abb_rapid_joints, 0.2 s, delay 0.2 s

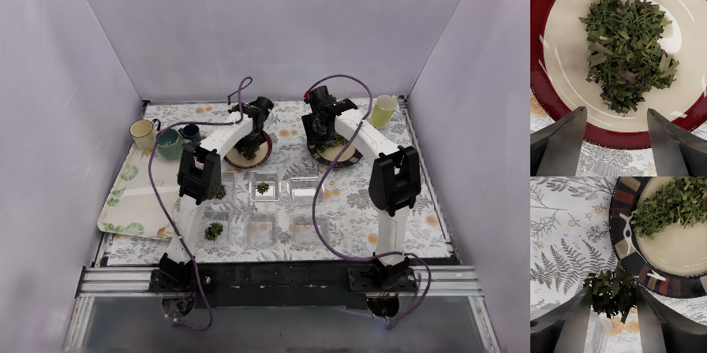R joints 23 117 104 -49 5 7, 440 -133 128, 46 9 -88, 25 -97 3, 38. L joints -28 136 121 -61 -25 -54, 466 113 68, 40 27 -88, 51 -86 -3, 53. Camera -183 28 944, 51 2 -86, 0 -100 -2
T_ROB_R: MoveAbsJ [22.7,116.7,103.5,-49.0,4.6,6.7], vmax, fine, tool0;
T_ROB_R: g_MoveTo 38.0;
T_ROB_L: MoveAbsJ [-27.9,135.5,121.3,-61.0,-25.1,-54.2], vmax, fine, tool0;
T_ROB_L: g_MoveTo 52.6;

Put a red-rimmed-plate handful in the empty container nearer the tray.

T_ROB_R: MoveAbsJ [33.7,92.8,75.0,-41.8,3.1,4.8], vmax, fine, tool0;
T_ROB_R: g_MoveTo 34.3;
T_ROB_L: MoveAbsJ [-28.3,136.8,113.7,-51.6,-25.0,-54.6], vmax, fine, tool0;
T_ROB_L: g_MoveTo 51.4;
